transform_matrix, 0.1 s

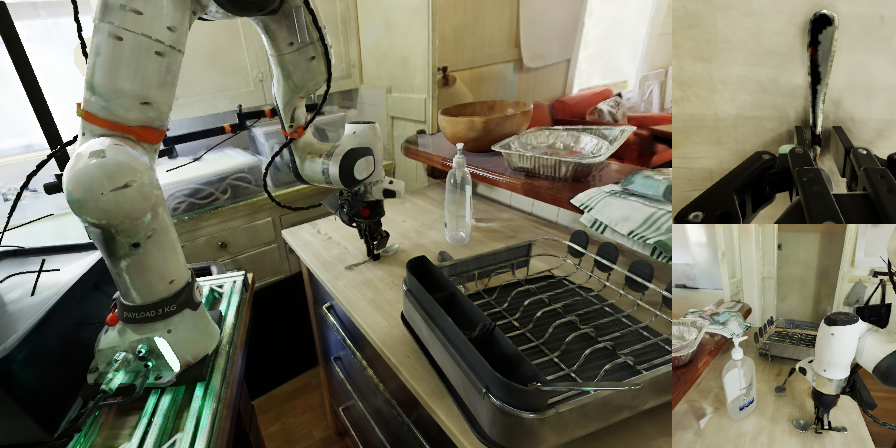R 419 276 13, 0 0 -100, -35 94 0, 24. Camera 284 -546 509, 5 90 -43, 99 -11 -11
matrix: -0.937 -0.348 0.003 0.419 -0.348 0.937 -0.001 0.276 -0.002 -0.002 -1.000 0.013; gripper: 0.024

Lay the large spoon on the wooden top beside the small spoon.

matrix: -0.932 -0.361 0.002 0.422 -0.361 0.932 -0.001 0.272 -0.002 -0.002 -1.000 0.042
